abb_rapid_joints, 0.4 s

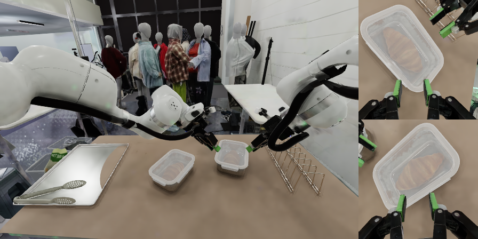R joints 15 -5 -16 -140 54 135 -72, 513 -309 99, 20 59 -78, 60 -71 -38, 36. L joints -15 32 -31 -96 -32 144 41, 518 -152 102, -8 -65 -76, -81 -40 43, 36. Camera -42 -42 504, 91 6 -42, 4 -100 -5
T_ROB_R: MoveAbsJ [15.4,-5.3,-16.2,-139.5,54.2,134.6,-72.3], vmax, fine, tool0;
T_ROB_R: g_MoveTo 36.4;
T_ROB_L: MoveAbsJ [-15.2,32.2,-30.8,-96.5,-32.3,143.8,40.7], vmax, fine, tool0;
T_ROB_L: g_MoveTo 35.7;

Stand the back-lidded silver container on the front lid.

T_ROB_R: MoveAbsJ [14.9,-4.9,-18.4,-141.4,53.6,135.5,-104.6], vmax, fine, tool0;
T_ROB_R: g_MoveTo 58.8;
T_ROB_L: MoveAbsJ [-9.1,42.6,-35.6,-84.7,-26.4,134.1,71.8], vmax, fine, tool0;
T_ROB_L: g_MoveTo 51.0;
